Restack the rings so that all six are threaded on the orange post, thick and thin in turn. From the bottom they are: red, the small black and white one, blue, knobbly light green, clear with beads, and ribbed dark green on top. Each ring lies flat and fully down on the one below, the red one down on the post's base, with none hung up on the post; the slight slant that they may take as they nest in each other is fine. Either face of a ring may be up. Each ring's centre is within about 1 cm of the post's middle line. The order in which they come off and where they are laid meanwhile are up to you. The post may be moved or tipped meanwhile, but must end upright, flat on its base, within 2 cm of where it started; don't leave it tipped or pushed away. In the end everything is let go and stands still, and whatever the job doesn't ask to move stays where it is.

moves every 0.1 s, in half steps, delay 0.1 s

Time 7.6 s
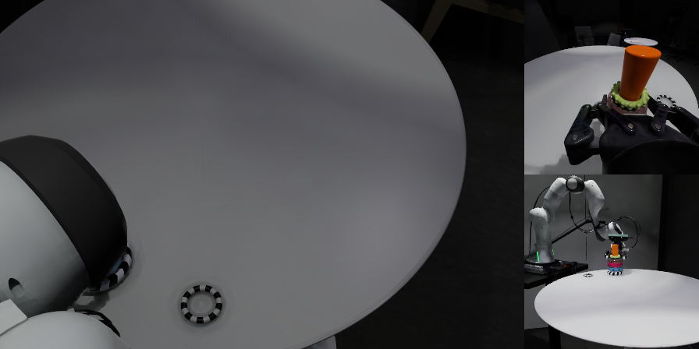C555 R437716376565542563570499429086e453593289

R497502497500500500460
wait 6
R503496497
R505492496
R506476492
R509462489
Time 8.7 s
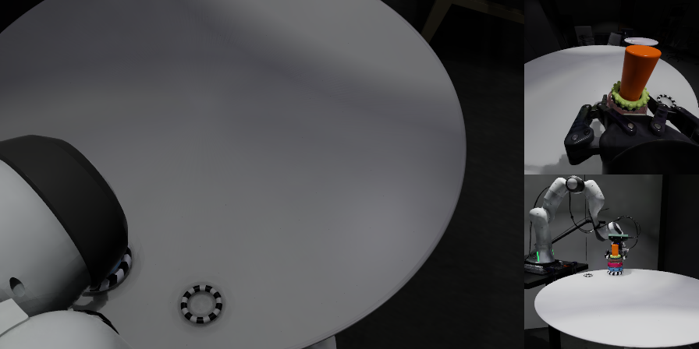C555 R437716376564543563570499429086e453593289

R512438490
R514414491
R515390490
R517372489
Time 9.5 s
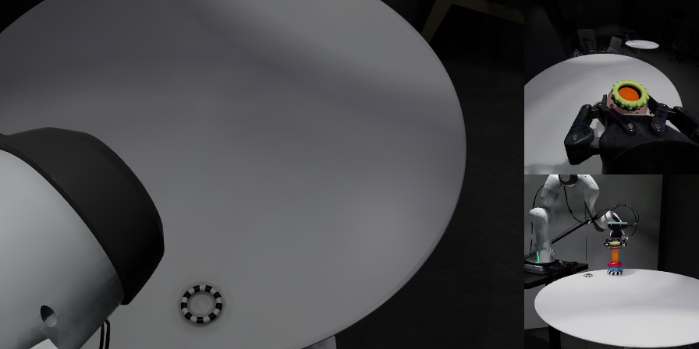C555 R437694375563542565572501430086e462581280

R508432506
R510462502499506498490
R509482498497506497490
R509490495497506497490
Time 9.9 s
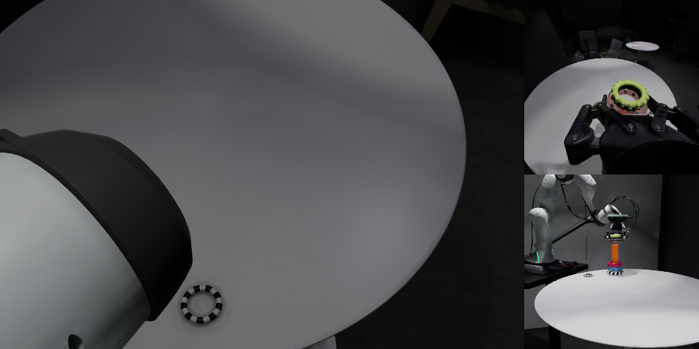C555 R436684376563542566572501430086e465577276

R507492496497506497490
R507490496497506497490
R504490499
R500490500
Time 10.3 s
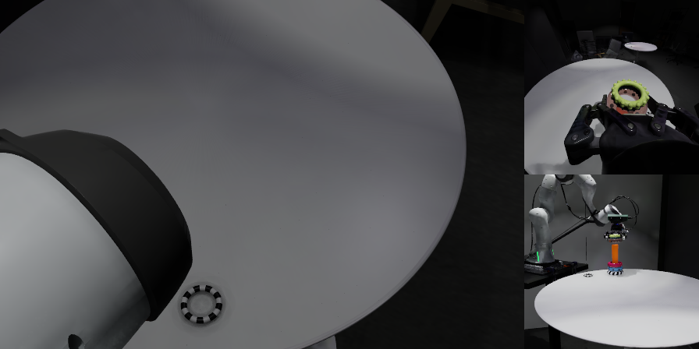C555 R438684375564542564571500429086e465577276

R497492503
R495494504
R497496503
hold
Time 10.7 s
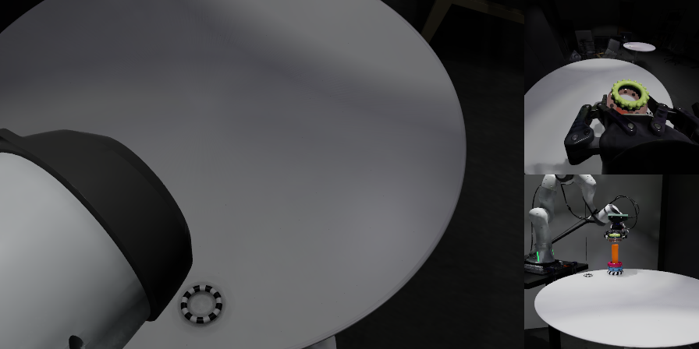C555 R438683376565542563570499429086e465577276

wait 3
R495500525
R492498549
R486498595
R480502635
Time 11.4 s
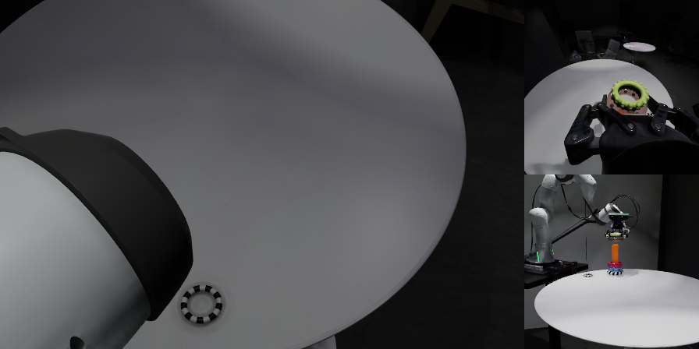C555 R437681378565542563570499428086e465578277

R473510667
R469516686
R465534694
R464548696
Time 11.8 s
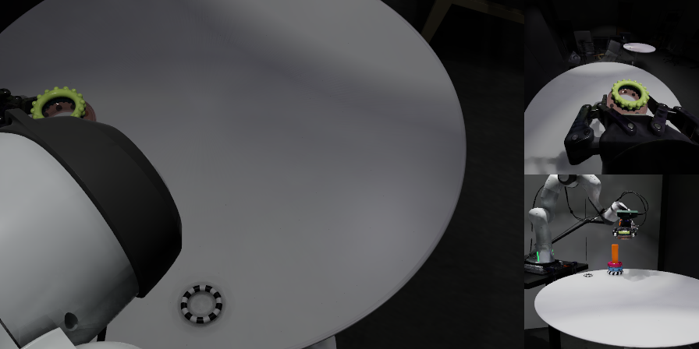C555 R436678397567542562568499427086e462584285

R464594669
R467632641503494500490
R473668598503494500490
R477686566503494500490
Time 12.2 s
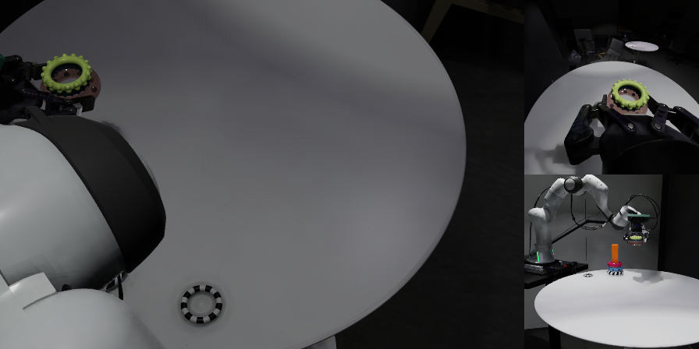C555 R433687417567543561568498427086e456599297

R482690547506494500490
R484686537507494502490
R486662533507494502490
R486642533508494504490
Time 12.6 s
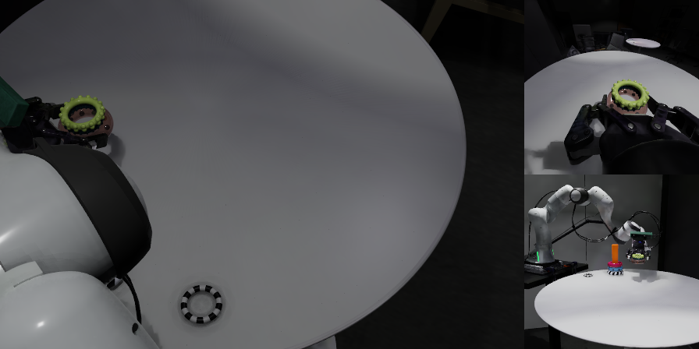C555 R432714420567544560568496427086e451615305

R485608531508494504490
R485584529508494504490
R485566526510492502490
R487558524510492502490
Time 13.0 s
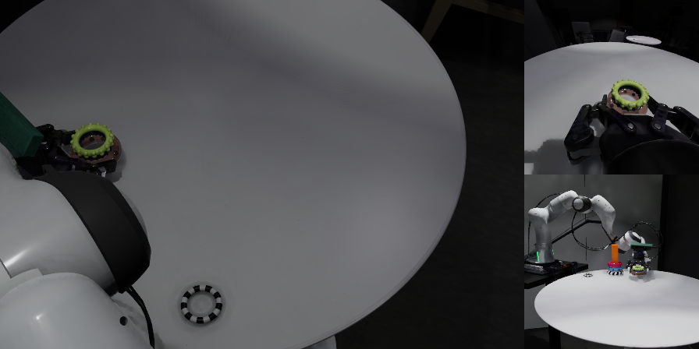C555 R432729421567544560568496426086e449627308

R487544522507492502490
R488534520507492502490
R490524519507492502514
R491520518507492502500
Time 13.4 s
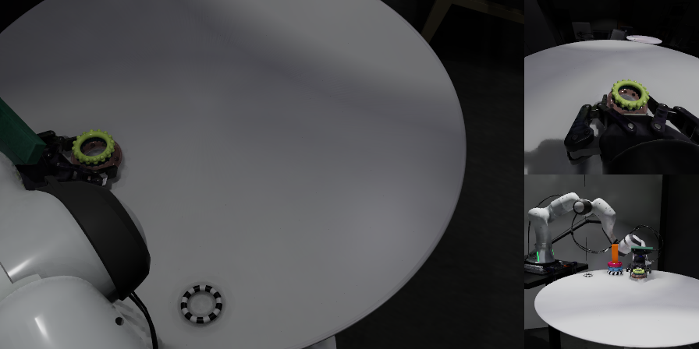C555 R432733421567543560568497427086e448631308

R491518518507492502500
R493520516507494502500
R495520512504494502500
R496518508
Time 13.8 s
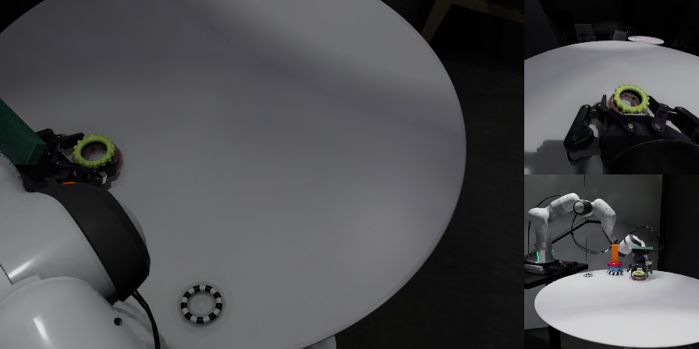C555 R431733423566543562569498428088e448633308

R498510504
hold
R498496501
R499494498
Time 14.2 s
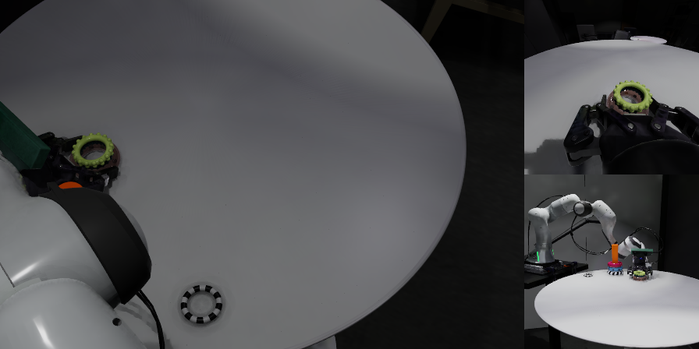C555 R431736424565542564570499429088e448634308

R499496498
hold
R503498497
R503498497
R503498497
R503498497
R503498497
R503498497
R503498497
R503498497
R503498497
R502498496
R502498496
R487492482
R472486466
